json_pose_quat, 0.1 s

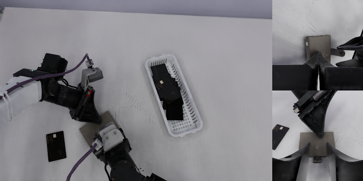R 288 100 61, 80 56 -22, 58 -81 1, 39. L 337 124 31, -6 -81 -59, -61 -44 66, 0. Camera 138 0 752, 38 2 -92, 5 -100 0
{"right": {"position": [0.288, 0.100, 0.061], "rotation": [0.186, -0.741, -0.241, -0.598], "gripper": 0.039}, "left": {"position": [0.337, 0.124, 0.031], "rotation": [0.438, 0.840, -0.297, 0.121], "gripper": 0.000}}

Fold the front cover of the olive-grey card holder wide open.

{"right": {"position": [0.278, 0.096, 0.071], "rotation": [0.146, -0.729, -0.305, -0.596], "gripper": 0.040}, "left": {"position": [0.329, 0.138, 0.006], "rotation": [0.397, 0.860, -0.304, 0.098]}}
